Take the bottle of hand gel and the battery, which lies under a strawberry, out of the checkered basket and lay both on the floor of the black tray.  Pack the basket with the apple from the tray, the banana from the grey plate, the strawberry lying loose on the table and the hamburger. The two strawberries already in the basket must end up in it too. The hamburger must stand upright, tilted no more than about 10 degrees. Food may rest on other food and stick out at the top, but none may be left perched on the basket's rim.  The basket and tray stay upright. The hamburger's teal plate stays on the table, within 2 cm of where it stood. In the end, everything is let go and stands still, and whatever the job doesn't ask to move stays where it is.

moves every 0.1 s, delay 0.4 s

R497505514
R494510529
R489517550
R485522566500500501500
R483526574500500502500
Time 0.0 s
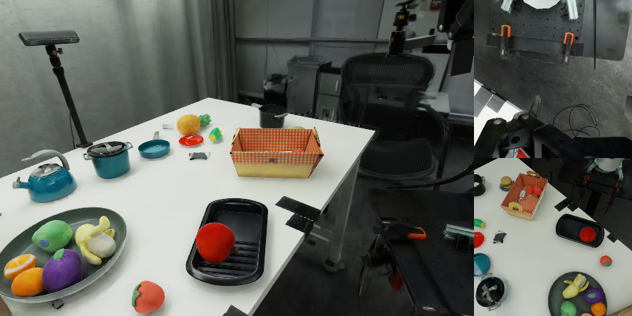C529 R570521320519598501497501400088e675453333

R483528577500500503500
R483528577500500503500
R483527576501500503500
R483527576501500503500
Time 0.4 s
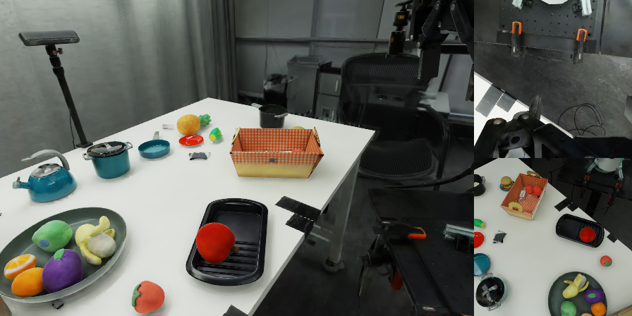C529 R567527336519598500496501400088e673452333

R483527577501500503500
R483527577501499503500
R483527578501499503500
R482526579
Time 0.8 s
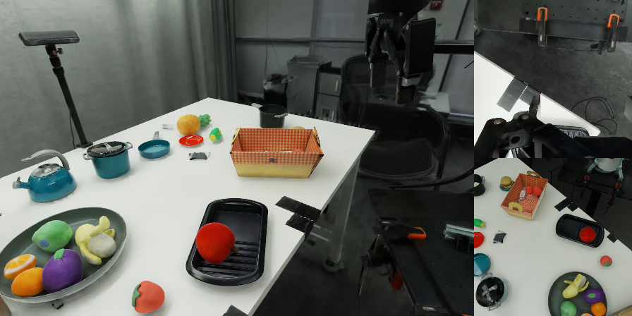C529 R562534356515599499495500400088e669449333

R481525581501500502500
R480524582
R479525584502500501500
R479525584502500501500
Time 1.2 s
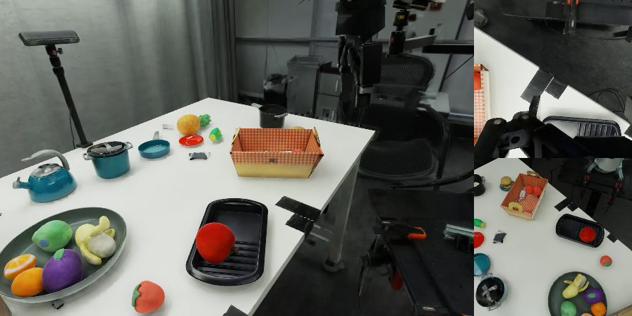C529 R558543377511599499494499400088e660446335

R479526585502500501500
R479526584501500501500
R478526583500500502500
R477527583500500502500
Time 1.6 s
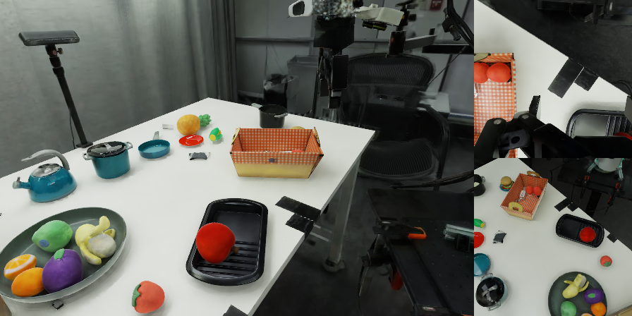C529 R554550399507600499493499400088e646443341

R477528584501500502500
R478526580501500502500
R479525576
R481521565501500501500
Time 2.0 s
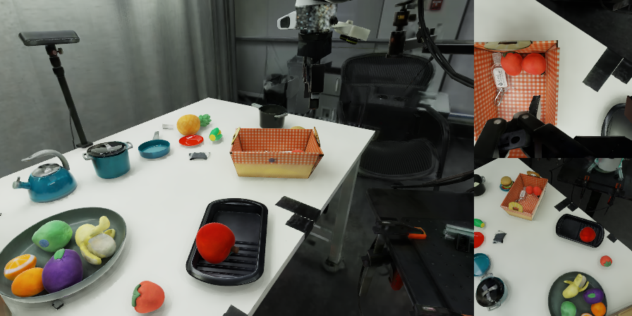C529 R550558421504600499492499400088e628443348

R483517556
R486510538
R489504523
R491500512
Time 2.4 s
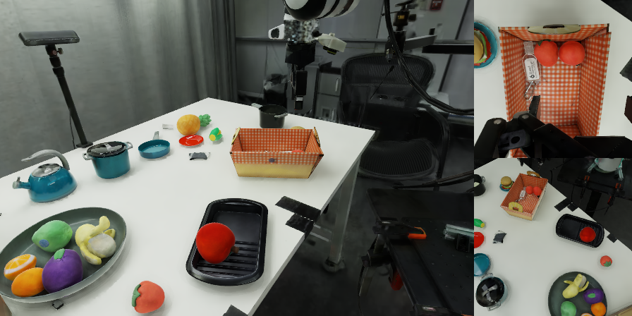C529 R546565442502600499491499400088e610447356

R493497507
R495496505
R496496504
R497497503
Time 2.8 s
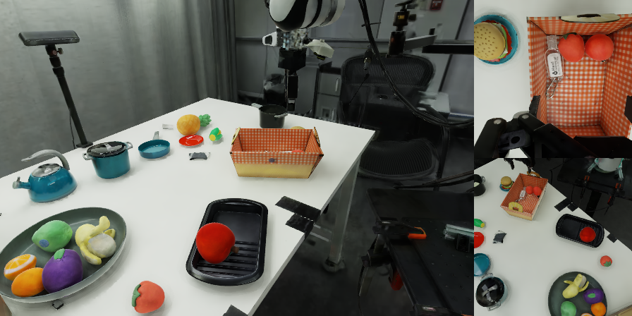C529 R543570452503600500490501400088e600452361

R498499501
hold
hold
hold
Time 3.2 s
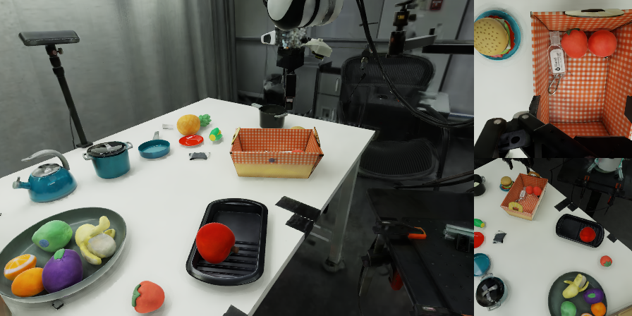C529 R542569454501600501491501400088e600453361

hold
hold
hold
hold
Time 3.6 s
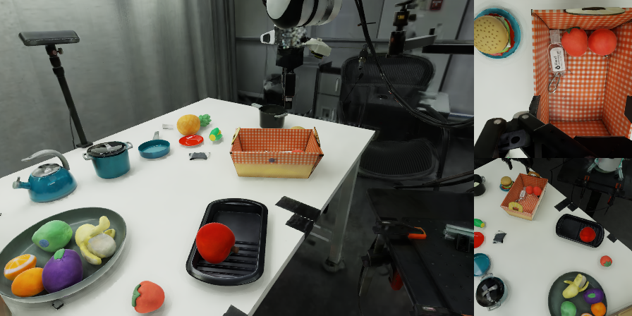C529 R541569454501600500491500400088e599453361

R497515499504499498460
R493531498507499496460
R488554498512498492460
R485571498517498488469
R489581502517498487479
R493583506516498489489
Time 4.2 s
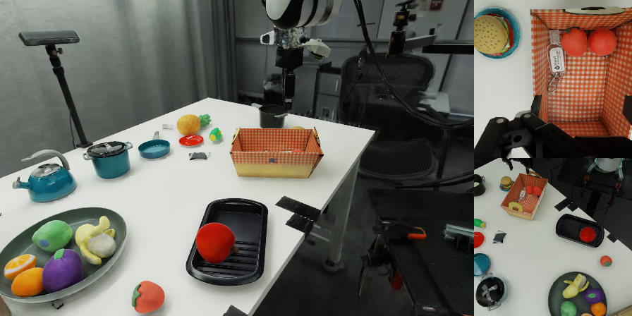C529 R541570453502600500492500400080e598454362

R500572513512499493500
R507559518509499496500
R506541518506500498500
R502529515505500500500
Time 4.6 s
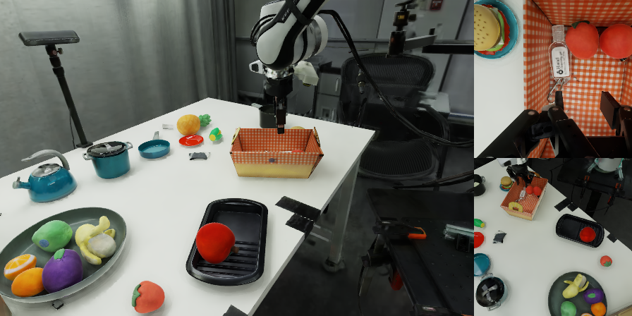C529 R537589452511599511494511401044e588461363

R497520511504500501500
R495515508504500502500
R494509505503501502500
R496508502503501502500
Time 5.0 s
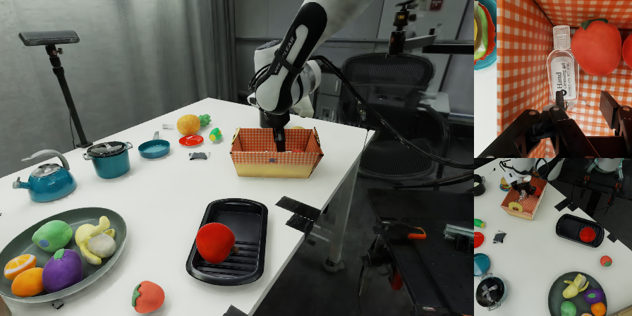C529 R540609454517597516496517402043e578471366

R496508501
R496507501
R497507501502500501460
R497507500502500501460
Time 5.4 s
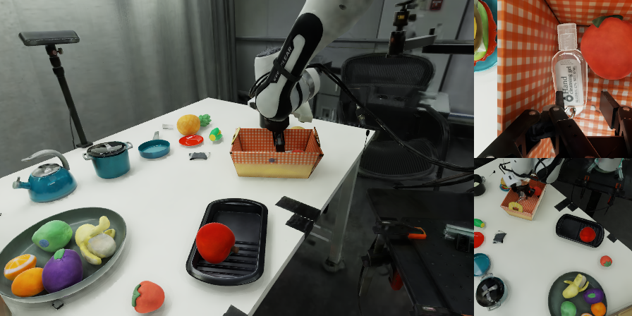C529 R539612456517597518497519402043e576474368

R498507499502500501460
R498509495501500500469
R498510494501500500473
R498510494501500500474
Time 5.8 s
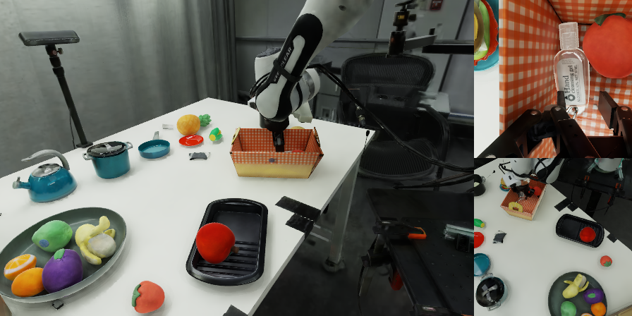C529 R539611458516597519496520402030e576474368

R498510494501500500474
R499510494
R499510494
R499510494
